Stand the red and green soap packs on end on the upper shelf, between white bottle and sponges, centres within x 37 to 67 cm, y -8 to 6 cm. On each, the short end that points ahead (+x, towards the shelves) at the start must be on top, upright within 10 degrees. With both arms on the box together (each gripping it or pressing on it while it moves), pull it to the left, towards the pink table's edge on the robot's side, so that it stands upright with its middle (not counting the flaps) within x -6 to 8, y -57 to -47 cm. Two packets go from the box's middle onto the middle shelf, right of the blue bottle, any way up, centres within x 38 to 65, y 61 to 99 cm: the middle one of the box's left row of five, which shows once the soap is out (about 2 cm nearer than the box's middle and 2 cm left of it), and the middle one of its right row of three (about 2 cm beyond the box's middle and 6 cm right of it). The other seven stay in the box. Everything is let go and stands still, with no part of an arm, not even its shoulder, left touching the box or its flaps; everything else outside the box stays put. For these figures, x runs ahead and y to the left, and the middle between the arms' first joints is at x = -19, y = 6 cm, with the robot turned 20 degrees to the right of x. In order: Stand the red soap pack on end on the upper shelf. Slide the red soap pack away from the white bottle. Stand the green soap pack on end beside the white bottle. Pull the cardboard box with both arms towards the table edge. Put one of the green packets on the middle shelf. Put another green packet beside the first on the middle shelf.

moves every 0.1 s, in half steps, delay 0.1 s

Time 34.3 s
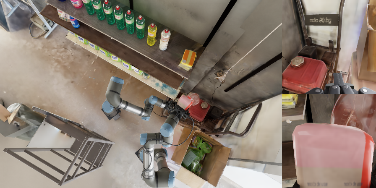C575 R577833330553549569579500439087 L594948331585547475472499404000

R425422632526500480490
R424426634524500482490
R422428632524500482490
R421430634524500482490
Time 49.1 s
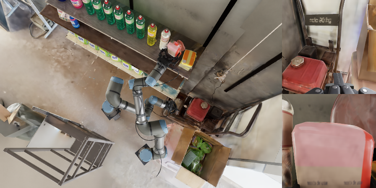C575 R565809423560486579580497439087 L594948331585547475472499404000

R500500500500500500500
R500500500
R499496501
R500496500
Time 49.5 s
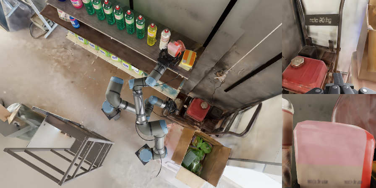C575 R565809423560487579580497439087 L594948331585547475472499404000

hold
hold
R499496499
R500496497
R500498497
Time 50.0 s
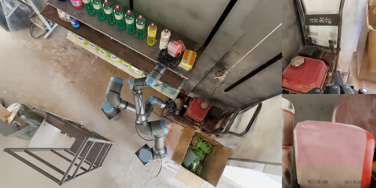C575 R565809423560487579580497439087 L594948331585547475472499404000

hold
hold
hold
hold
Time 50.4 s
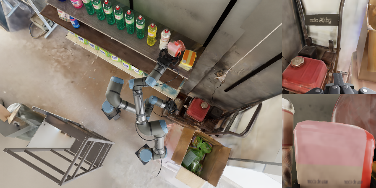C575 R565809423560487579580497439087 L594948331585547475472499404000

R500500500497500506500
R500502500496500510500
R500504500497500508500
R499504499
R500504497
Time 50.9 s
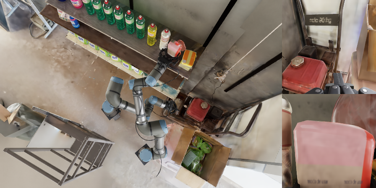C575 R565810423560491579580499439087 L594948331585547475472499404000

R500504500
R501504501
R500504503499502499500
R500504503499504499500
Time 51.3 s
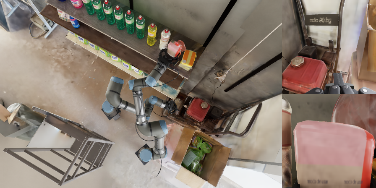C575 R565810423560490579580499439087 L594948331585547475472499404000

R500504503500506500500
R500504503499506501500
R500504503
R500504503499506499500
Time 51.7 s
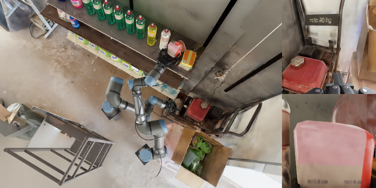C575 R565810422563491577577499437087 L594948331585547475472499404000

R500504503
R500504503
R499504504
R499504504
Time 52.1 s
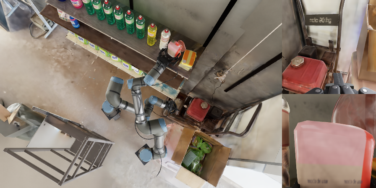C575 R565810422564490576576499435087 L594948331585547475472499404000

R499504504
R499504501
R499504501
R499504501
R499504504
R499504504
R499502504503502500500
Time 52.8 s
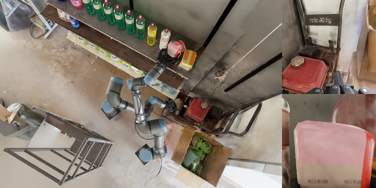C575 R565810422564490576576499435087 L594948331585547475472499404000

R500502503504500499500
R499502501509500494500
R497502503509498492500
R500502503510500490500
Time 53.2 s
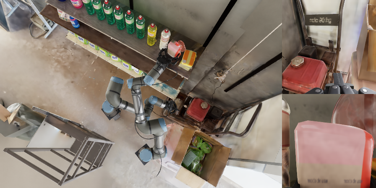C575 R565809422564485575576500435087 L594948331585547475472499404000

R499502504510500493500
R500502503510500493500
R500502503507502493500
R500504506500500497500
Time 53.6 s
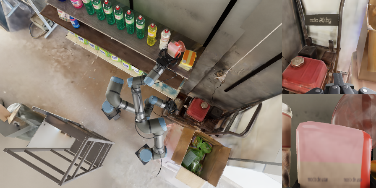C575 R565809422563477574576500435087 L594948331585547475472499404000

R501506504494500503500
R500508506490500507500
R501508504489502508500
R501508504487502510500
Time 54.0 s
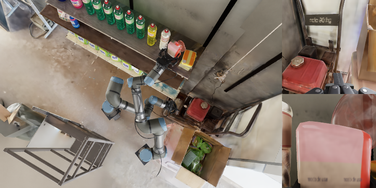C575 R565809422564482575576500435087 L594948331585547475472499404000

R500510503489500511500
R500508503487500510500
R500508503486500511500
R500506503491500506500
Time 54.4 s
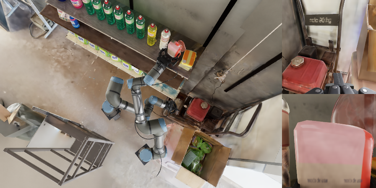C575 R565810423565492576576500435087 L594948331585547475472499404000

R499504501499500501500
hold
R500504503
R500504503
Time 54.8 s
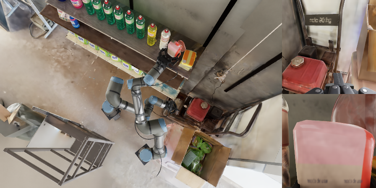C575 R565810422565492576576500435087 L594948331585547475472499404000

R500504503
R500504503
R500504503
R500504503
R500504503
R500504503500500500460
R500502503500500500460
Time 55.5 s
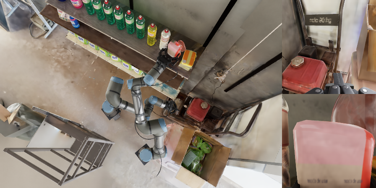C575 R565810422565492576576500435087 L594948331585547475472499404000

R500502503500500500460
R500502503
hold
R500502503
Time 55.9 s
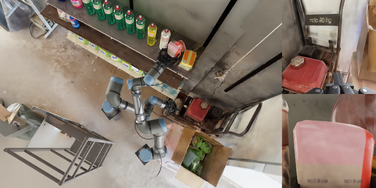C575 R565810423565492576576500435087 L594948331585547475472499404000

R500502503
R500502503
hold
hold
R500502503500500500514
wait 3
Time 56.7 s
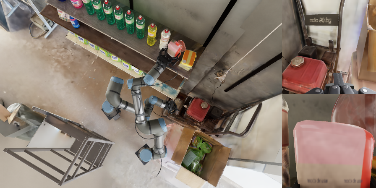C575 R565810423565492576576500435087 L594948331585547475472499404000

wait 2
R499500501504500496500
R499500501509500492500
R499500501511500489500
R500500503513500487500
R500502503513500487500
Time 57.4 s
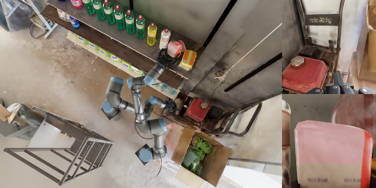C575 R565810422564483575576500435087 L594948331585547475472499404000

R500502503514500486500
R500506503509500492500
R500508503
R500510503
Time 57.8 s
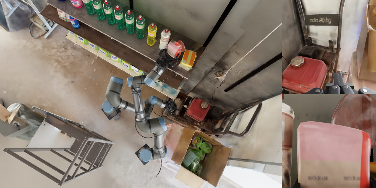C575 R564809422562474574577500436087 L594948331585547475472499404000

R500510503
R500510503
R499510501
R500510503
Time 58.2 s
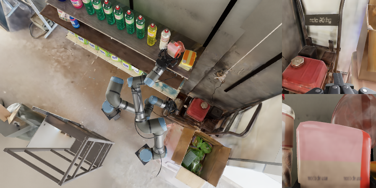C575 R564809422562474574577500436087 L594948331585547475472499404000

R500510506
R499510507
R497510508
R499510507
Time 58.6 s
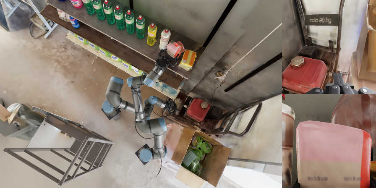C575 R564809421562474574576500435087 L594948331585547475472499404000

R501508507
R503510506
R504510504
R506510503
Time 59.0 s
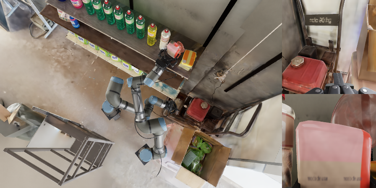C575 R564809421562474574577500436087 L594948331585547475472499404000

R507510501
R506508503
R504508504
R504508504
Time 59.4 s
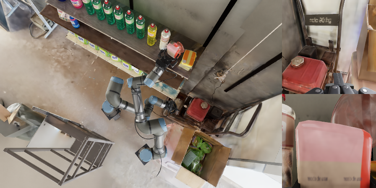C575 R564809421562474574577500436087 L594948331585547475472499404000

R503508506
R503508506
R503508506
R503508506
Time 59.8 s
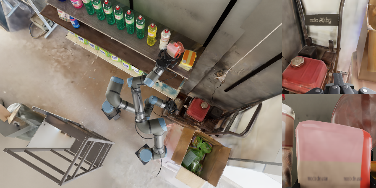C575 R564809421562474574577500436087 L594948331585547475472499404000

R501508504
R501508504
R501508504
R503508506
R503508506496502501500 L489498506
R503508506 L479496513
R501506504494502503500 L470492518500498500500
R503506503 L472490520
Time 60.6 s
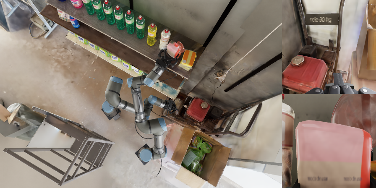C575 R564809421563476574576500435087 L592948333585547475472499404000

R503506503494502503500 L472490520
R503504503 L483494514
R503504503494502503500 L481494513500498497500
R501504501 L480494514
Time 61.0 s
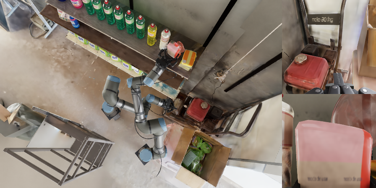C575 R564809422563478574576500435087 L588946335585547476473499404000

R501504501496500504500 L472492520
R501504501 L473490518
R500504503496500504500 L472492520
R500504503 L472490517
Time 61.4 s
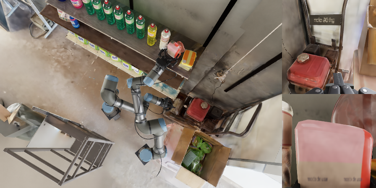C575 R564810422564481575576500435087 L583945339586546476473500404000

R500504503494500503500 L470492518
R500504503 L474492517500498500500
R500504503494500503500 L474492520
R500504500 L473492518500498497500
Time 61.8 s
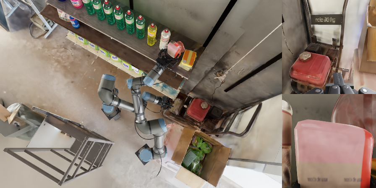C575 R564810422564483575576500435087 L578944342586546477474500403000

R500504500496500504500 L472492520
L472492517
R501504501496502504500 L473490518
R500504503 L472492520500498500500
